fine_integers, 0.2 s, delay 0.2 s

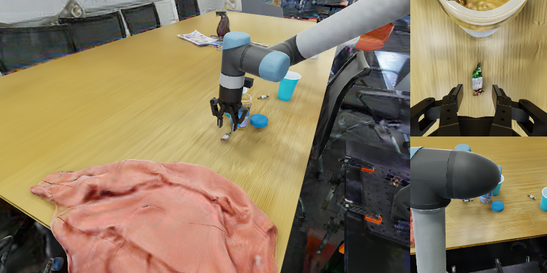R 599 66 64, 0 0 -100, -99 -13 0, 42. Camera 253 687 536, 46 -66 -60, -80 -60 4
59929,6616,6373,23605,-20657,-2,4187

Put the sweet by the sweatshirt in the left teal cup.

59903,6795,4892,23934,-20380,-22,4171
